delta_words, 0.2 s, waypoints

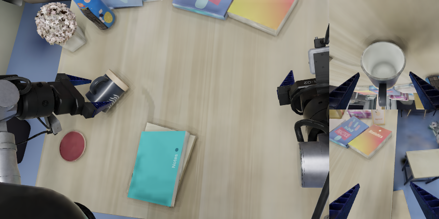R 52 729 288, -3 59 81, 100 0 4, 103. L -514 804 336, 38 88 30, -69 5 72, 103. Camera 866, -35 89 29, 93 36 0

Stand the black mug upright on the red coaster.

L right 7 down 11 away 4 cw 1
